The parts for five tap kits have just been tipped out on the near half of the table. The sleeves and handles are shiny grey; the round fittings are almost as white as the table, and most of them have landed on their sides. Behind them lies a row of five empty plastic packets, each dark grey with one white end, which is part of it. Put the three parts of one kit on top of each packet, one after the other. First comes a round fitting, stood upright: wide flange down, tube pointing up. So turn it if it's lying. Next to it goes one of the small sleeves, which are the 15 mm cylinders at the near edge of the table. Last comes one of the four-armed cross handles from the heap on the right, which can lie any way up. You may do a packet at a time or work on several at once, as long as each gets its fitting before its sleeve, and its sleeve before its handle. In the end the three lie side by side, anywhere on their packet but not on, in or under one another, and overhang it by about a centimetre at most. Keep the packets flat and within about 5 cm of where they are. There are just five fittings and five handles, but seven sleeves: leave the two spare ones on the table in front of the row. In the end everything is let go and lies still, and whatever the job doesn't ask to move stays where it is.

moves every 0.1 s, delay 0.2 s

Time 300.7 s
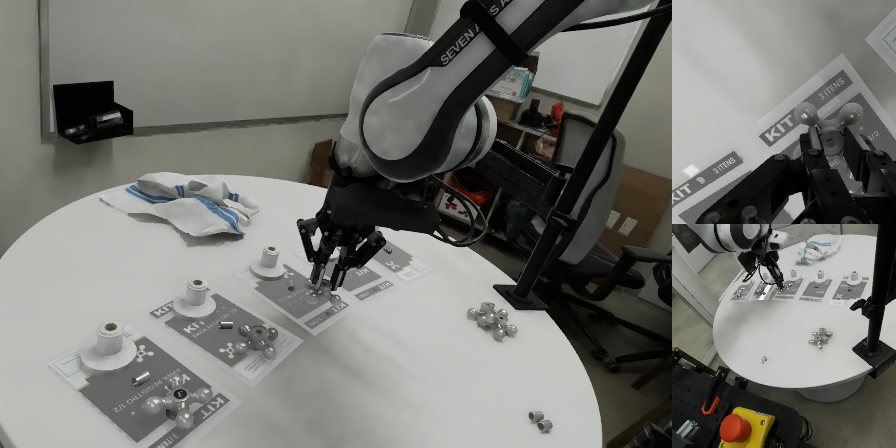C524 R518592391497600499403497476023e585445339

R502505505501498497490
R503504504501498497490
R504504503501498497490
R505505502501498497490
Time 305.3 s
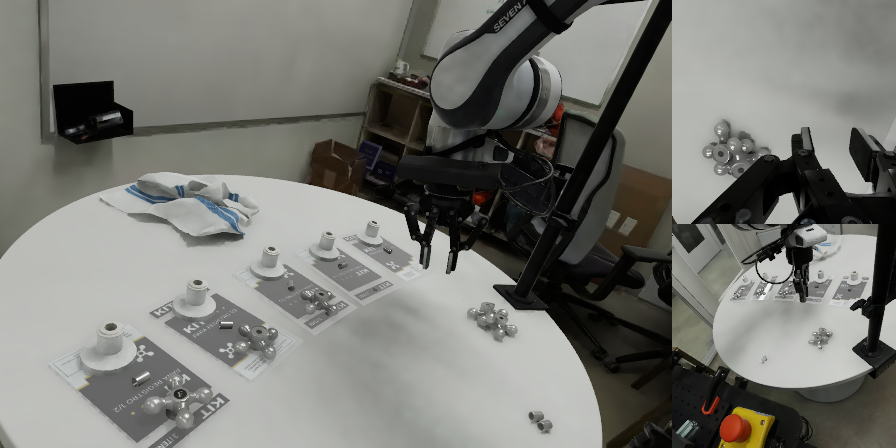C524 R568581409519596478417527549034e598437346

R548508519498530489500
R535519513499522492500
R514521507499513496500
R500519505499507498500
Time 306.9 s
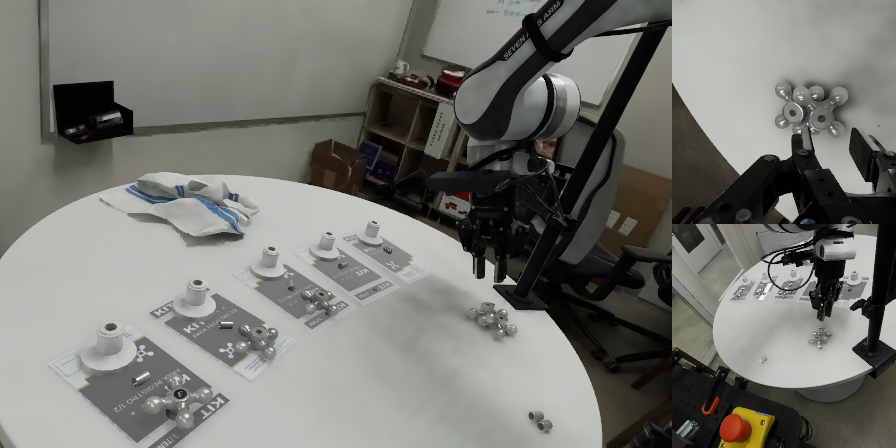C524 R588584415524592468447539575034e599443351

R500498499
R500498499
R500498499
R500498499
R500498499
R502505497
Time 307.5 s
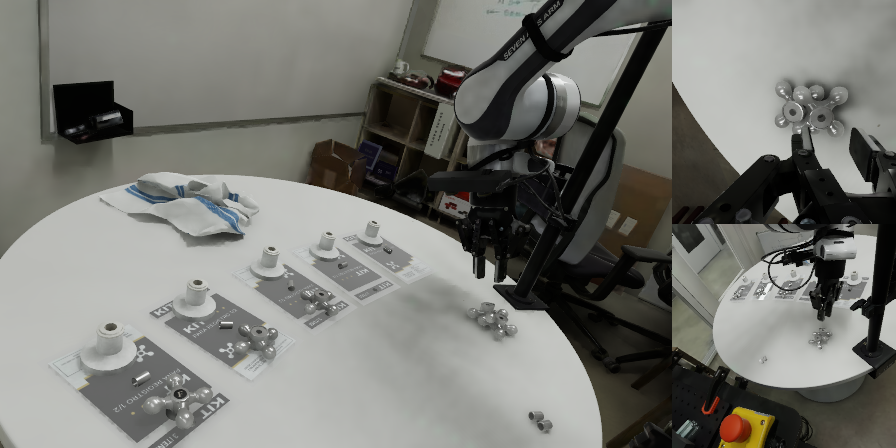C524 R588584415524592468446539574034e599443351

R503513494
R504518493
R505522492
R504520494
R503519496
R502518498
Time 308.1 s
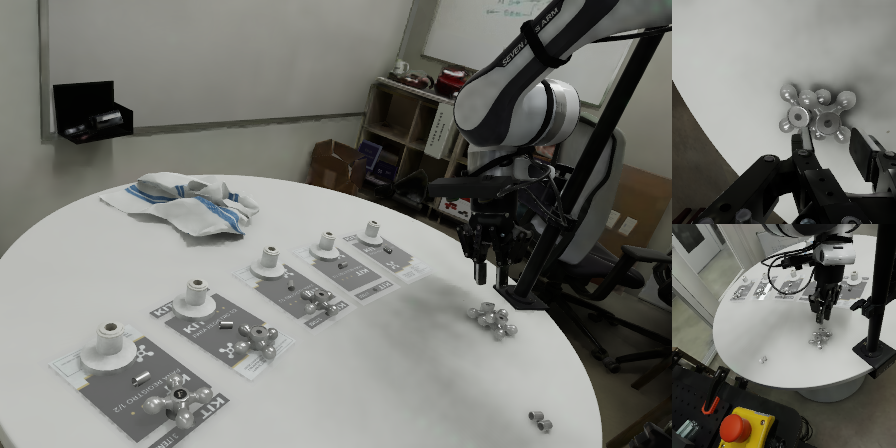C524 R589587413524591466446541574034e599444352

R501515499503500502500
R501515499503500502500
R501515498
R501515498
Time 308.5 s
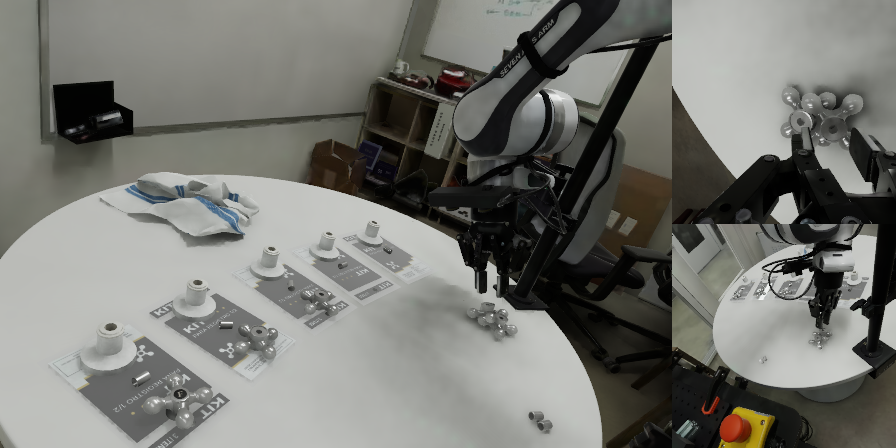C524 R590589412524591466446541574034e599446352

R500515498
R500514499
R499513499
R499512499
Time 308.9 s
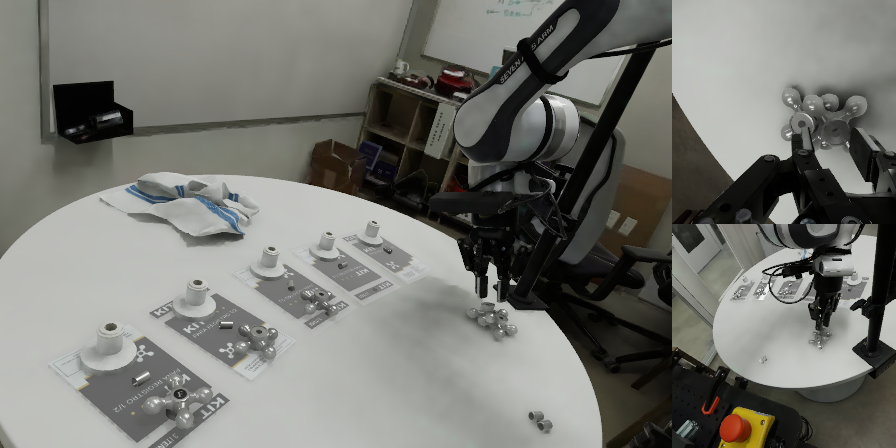C524 R591591411524591467447541574034e598446352

R498512499
R498511500
R498510500
R497509500
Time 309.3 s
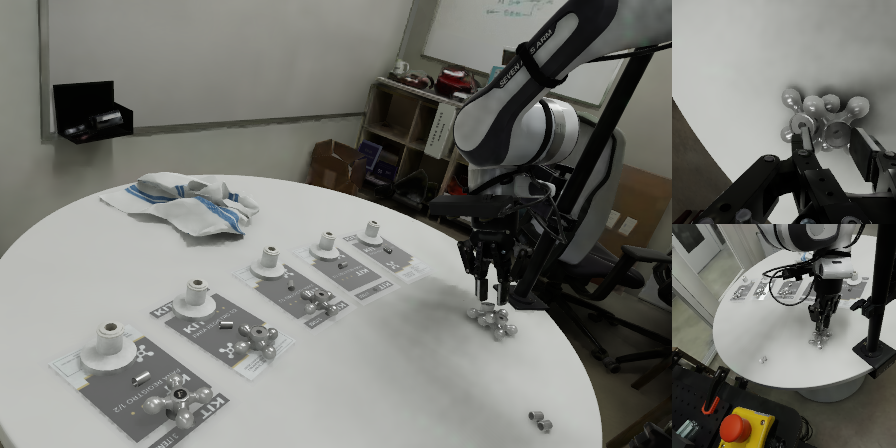C524 R591592411524591467447541574034e598447352

R497509500
R497509500
R498508499
R499505500
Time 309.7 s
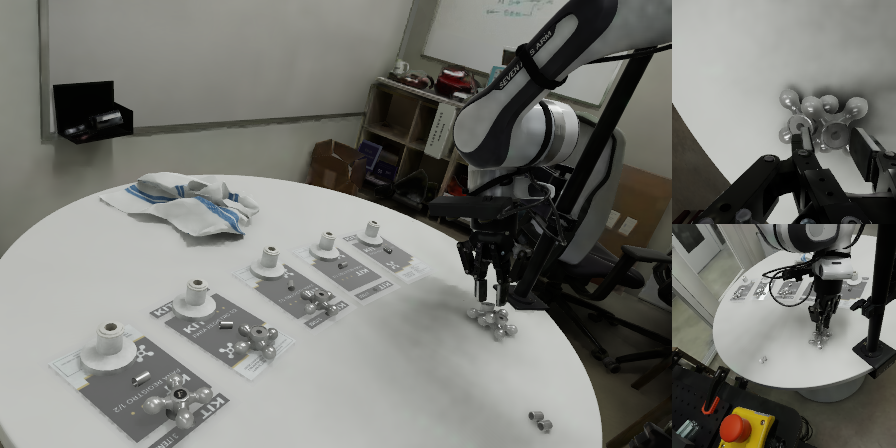C524 R591593411524592468446540574034e598447352

R500502500
hold
hold
hold
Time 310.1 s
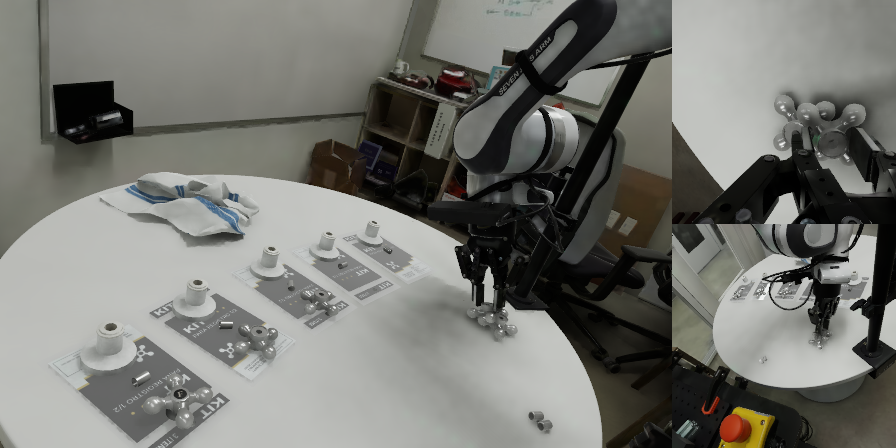C524 R590595411523592469446539574034e598448353

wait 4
R500498501
R500498501
R500498501500500499466
R500498500500500499466
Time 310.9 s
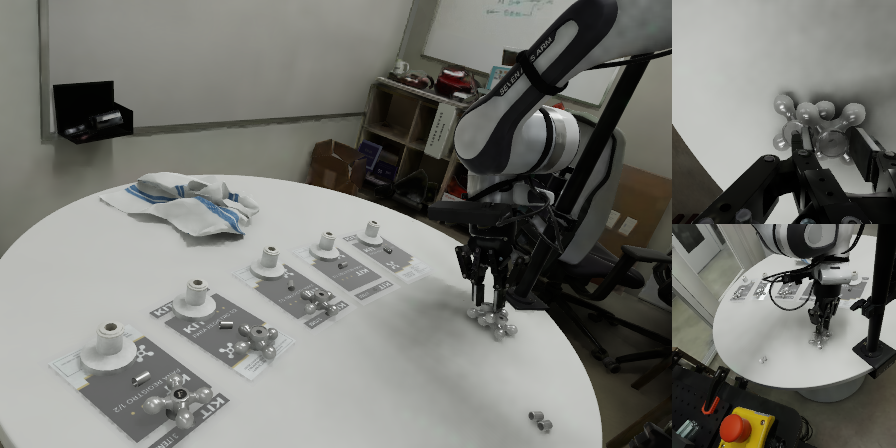C524 R590595411522592469446539575034e599447353

R501499500500500499468
R501499500499500499476
R501500499499500499477
R501500499499500499477
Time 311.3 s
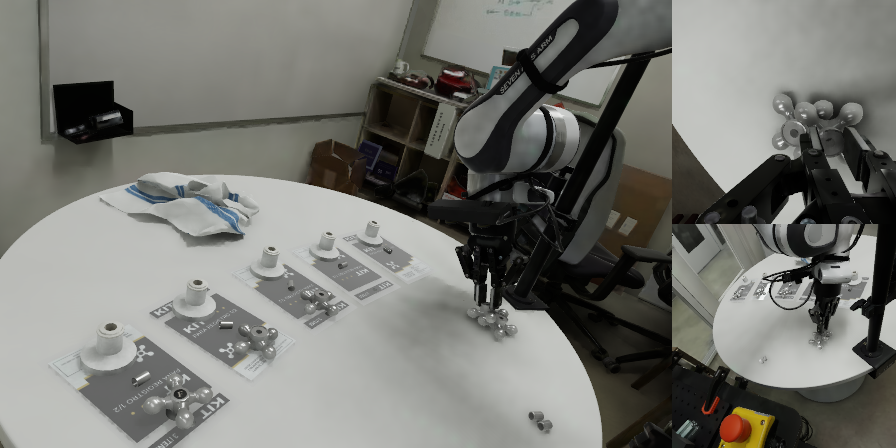C524 R590595411522592469446539575023e599447353

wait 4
R500487501
R499474501
R480463504503492505490
R461456506505485509490
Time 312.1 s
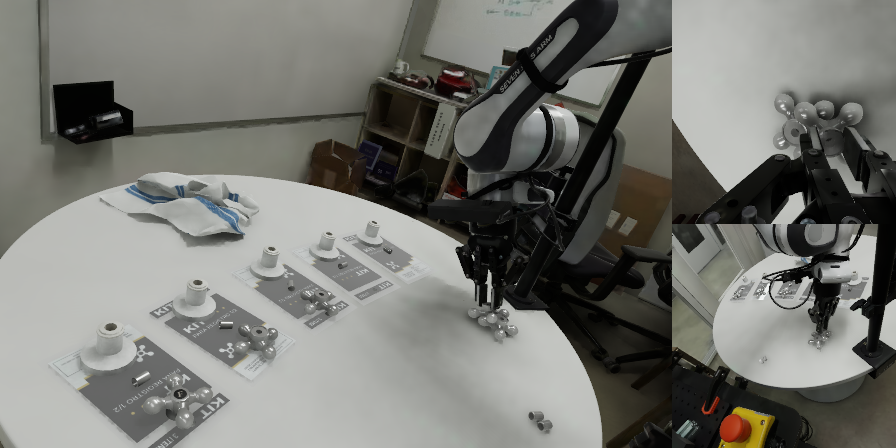C524 R590593411523592468446540574023e599446352

R440463505508477514490
R426474503509471517490
R421488504512468518490
R422497505513466517490
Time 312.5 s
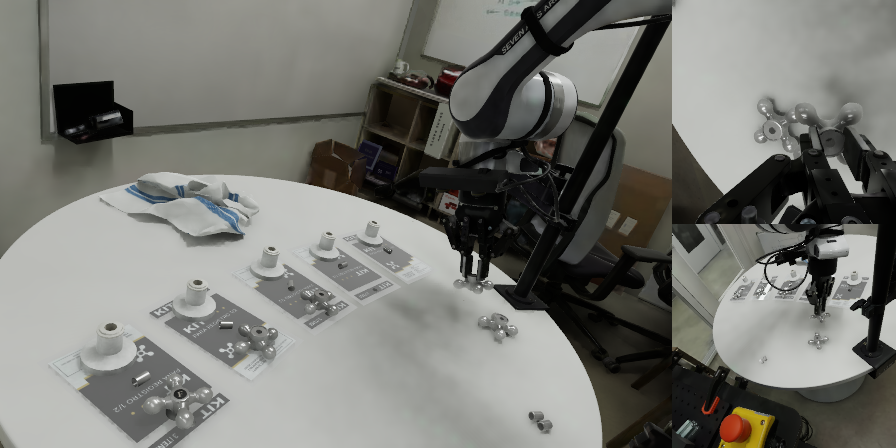C524 R574582414517596476430529566023e598441349

R424505507514465516490
R425508509515465515490
R443521510513472511490
R459534511510479508490
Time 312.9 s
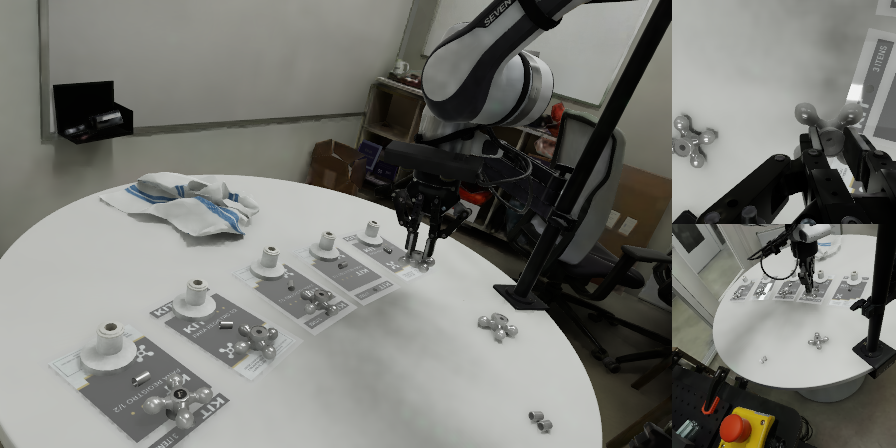C524 R549580415505599491409508541023e595440346

R479541511507487504490
R490542512505492503490
R495535511504495502490
R495527510503496502490
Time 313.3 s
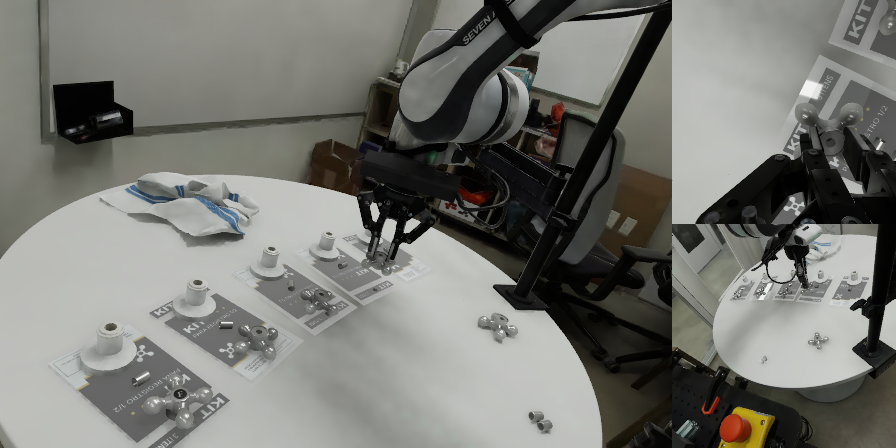C524 R540588415501600498404501527023e592444346

R495517509503497502490
R496510509503497502490
R496506508503497502490
R497505507503497502490
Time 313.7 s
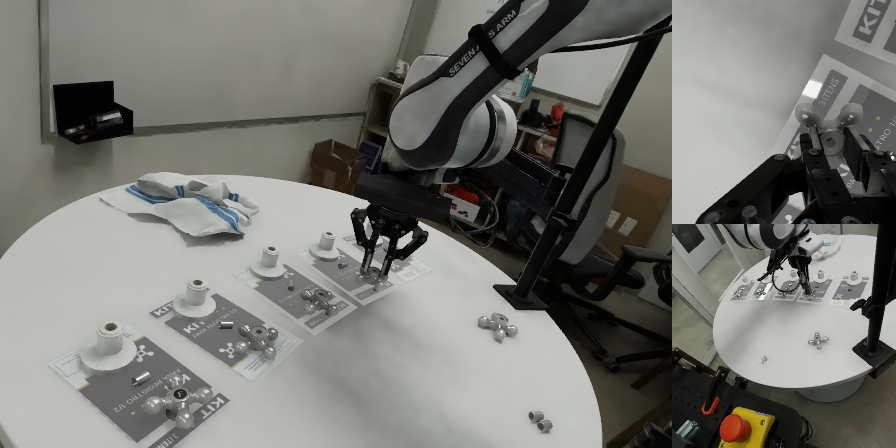C524 R539593415501600498404501526023e591449347

R498505506502498502490
R498506506502498502490
R499506505502498501490
R499505503
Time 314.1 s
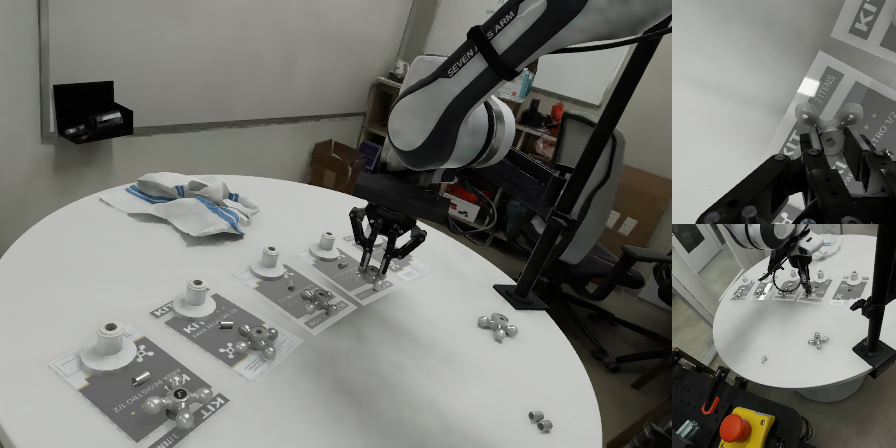C524 R539593416500600499403500525023e591450348

R499503502
hold
hold
hold
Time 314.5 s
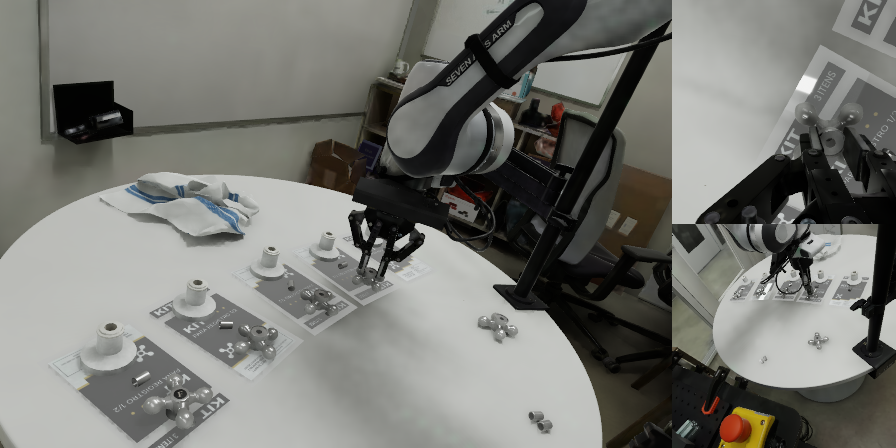C524 R538595417499600501403499524023e591451348

hold
hold
R501499498
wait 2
R501499498
hold
R501499498499500500514
R501499498499500500511
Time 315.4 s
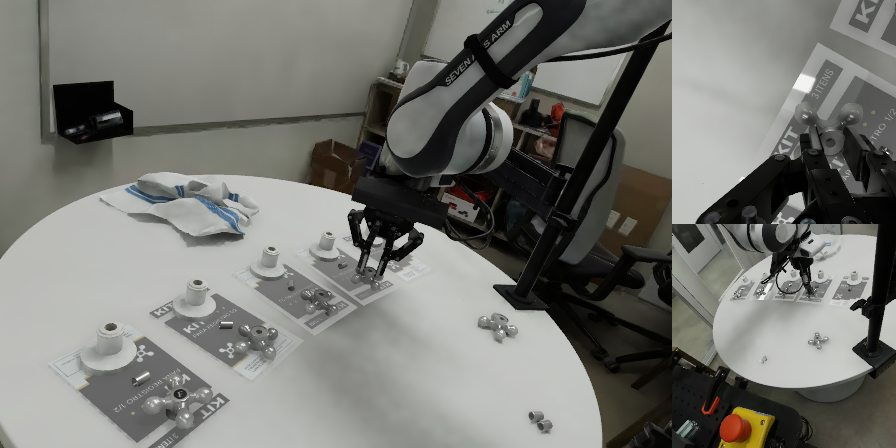C524 R538595418499600501403499524023e591451348

R501499498499500500511
R501499499499500500505
R501499499
R501499499
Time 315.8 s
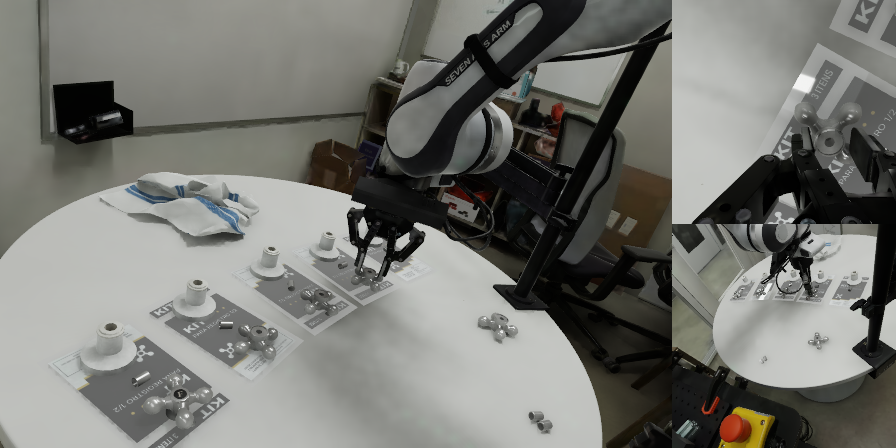C524 R538595417499600501403499524034e591451348

hold
hold
hold
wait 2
R501484499
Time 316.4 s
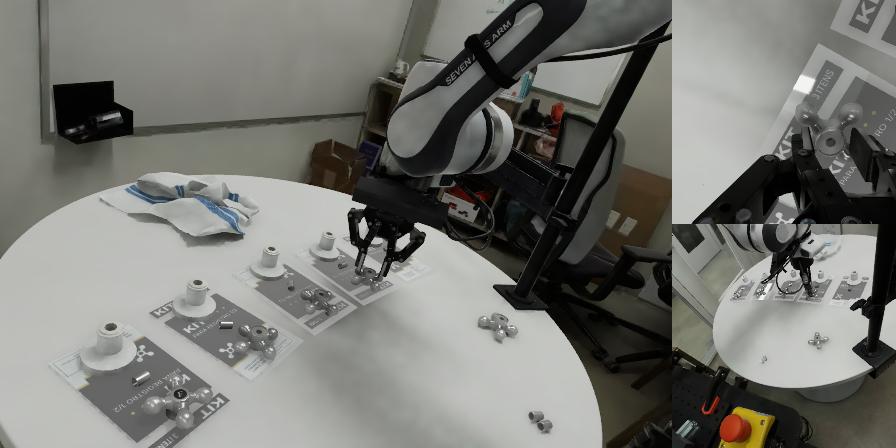C524 R538595417499600500403499524034e591451348

R501469499
R523460494500509500500
R547456488500517500500
R573467480500526499500
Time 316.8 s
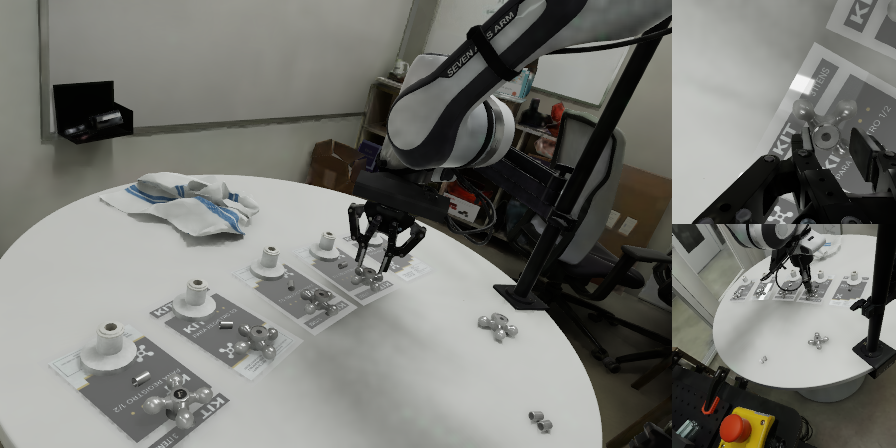C524 R538590418499600500403499524034e593447347

R587478476500532500500
R593487473501535500500
R593492472502537501500
R592492473503537501500
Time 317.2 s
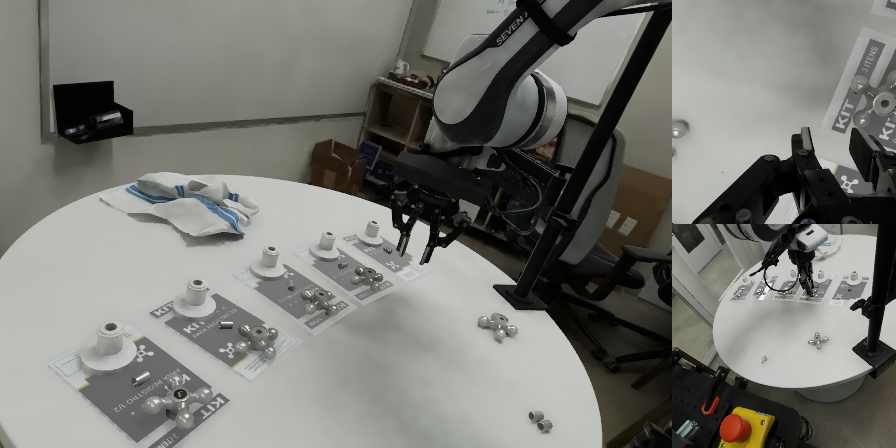C524 R560583414500600498412501547034e599435346

R590491475503537501500
R573497481503531500500
R556504486504526500500
R532504494504518500500
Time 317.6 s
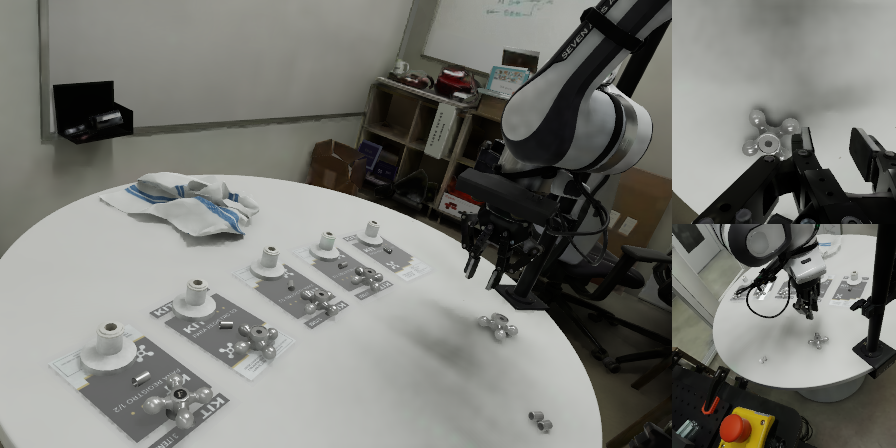C524 R587583407500600496431503572034e607427345

R514503499504512500500
R503500503504508500500
R499498506505506501500
R499498507505506501500
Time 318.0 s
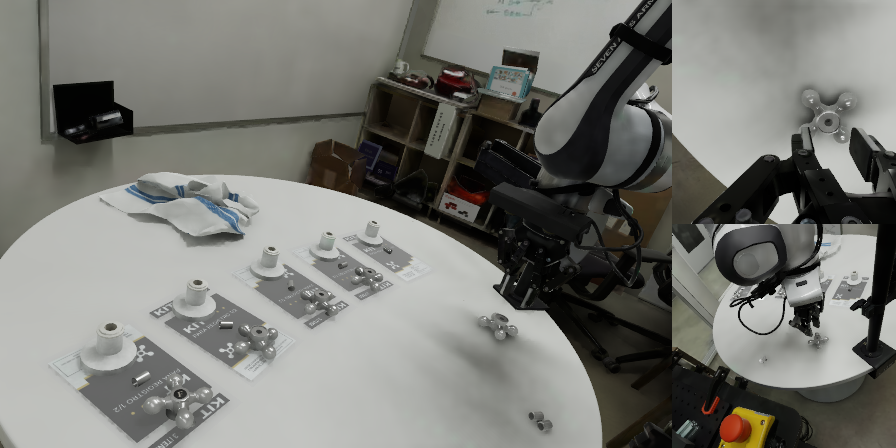C524 R595585404500600496439503579034e610425346

R499498507504506501500
R500498505503504500500
R500498503502503500500
hold
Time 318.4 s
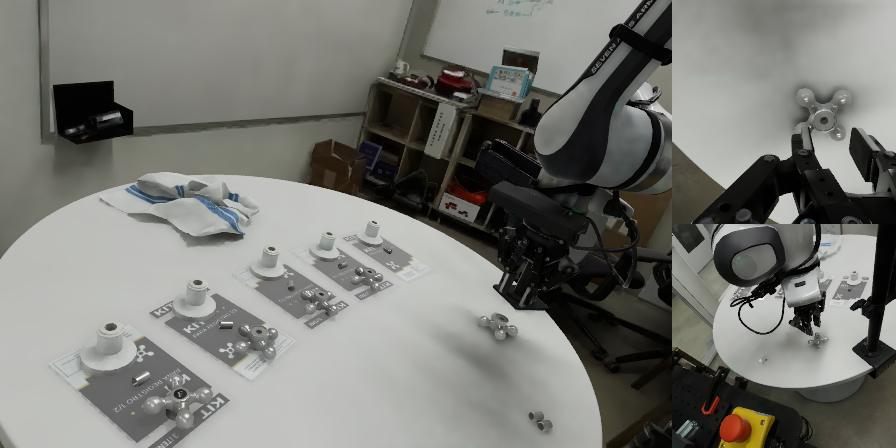C524 R595584405499600499442501581034e610425346

hold
hold
hold
hold
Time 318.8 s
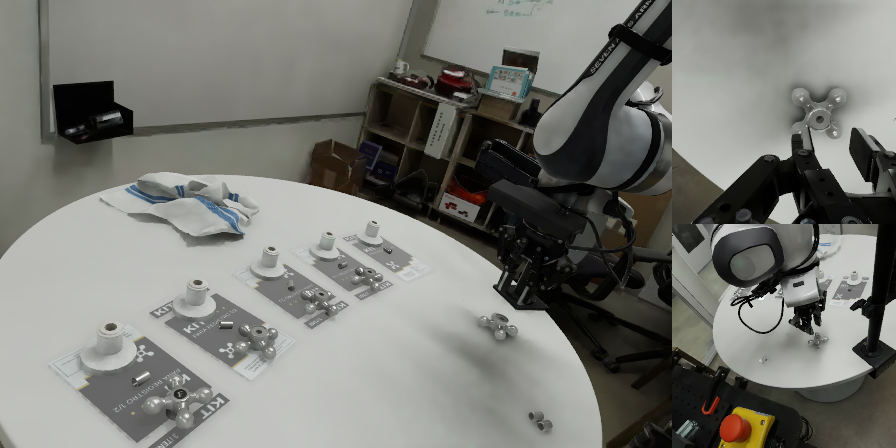C524 R594584405499600500443500582034e610425345

R502500501
hold
hold
hold
hold
